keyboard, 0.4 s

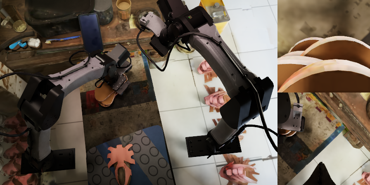R 44 710 405, -40 89 21, 55 5 83, 0. L -117 916 337, 5 100 6, 79 0 -62, 94. Camera 933, -1 95 31, 100 2 0

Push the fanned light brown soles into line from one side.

L> f1
